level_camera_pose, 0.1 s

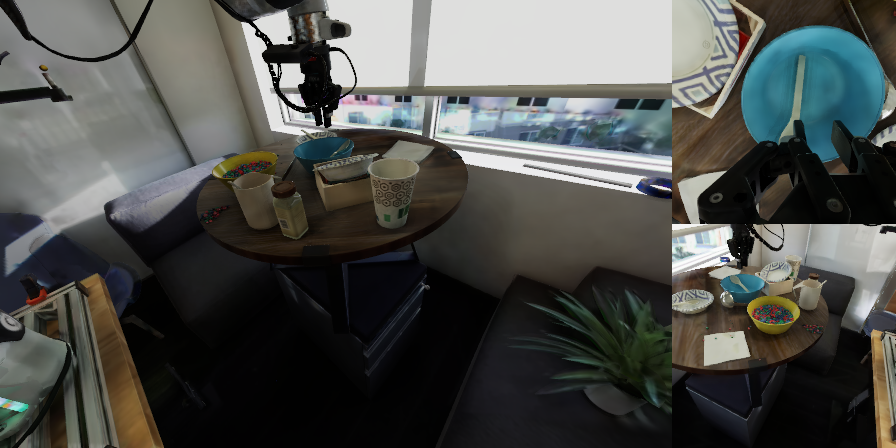R -53 164 673, -1 100 3, -71 -3 70, 32. Camera 301, -7 60 79, 99 11 0
R487541418499600503429497570032

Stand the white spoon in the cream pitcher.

R490545419500600499432500573032
